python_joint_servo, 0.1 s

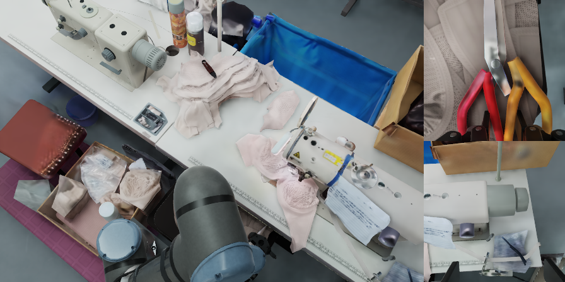R joints -73 -53 -112 -77 81 15, 374 -369 432, 49 -1 -87, 0 -100 1, 88. L joints -127 -122 -147 -3 96 -31, 193 26 -126, 2 11 -99, -11 -99 -11, 30. Camera 10 -6 1208, 34 27 -90, 62 -79 0
right.servo_j([-1.270, -0.925, -1.958, -1.337, 1.413, 0.258])
right.gripper.move(0.088)
left.servo_j([-2.209, -2.136, -2.564, -0.060, 1.675, -0.539])
left.gripper.move(0.030)

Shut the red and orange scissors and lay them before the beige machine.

left.servo_j([-2.230, -2.065, -2.580, -0.118, 1.673, -0.564])
left.gripper.move(0.000)
